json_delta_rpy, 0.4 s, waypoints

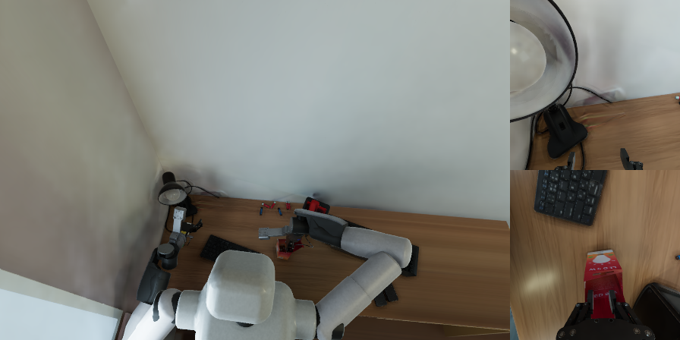R 323 -151 131, 3 4 -100, 100 0 3, 23. L 401 293 127, 81 -10 -58, -13 -99 0, 70. Camera -89 -8 1362, 54 2 -84, 9 -100 3

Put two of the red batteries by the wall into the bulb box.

{"right": {"position": {"x": 61.3, "y": -0.6, "z": 93.5}, "rotation": {"roll": 10.3, "pitch": -7.6, "yaw": -25.7}, "grip": 0.50}, "left": {"position": {"x": 0.0, "y": 0.0, "z": -0.2}}}
